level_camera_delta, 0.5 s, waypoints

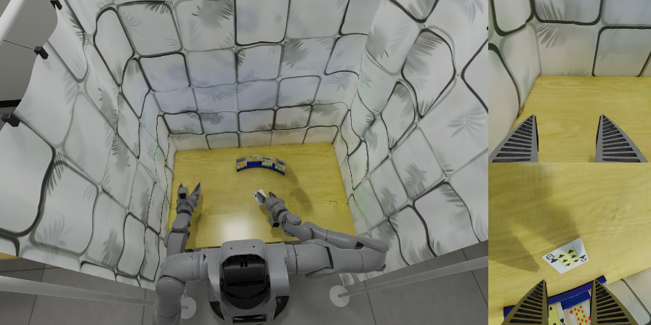R 75 1397 587, -32 62 72, -93 -35 -11, 66. L -325 1346 621, -6 50 86, 100 -1 7, 89. Camera 1447, -2 87 49, 100 3 0

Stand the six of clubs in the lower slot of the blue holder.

R485509498499465457501 L500500500500500500501
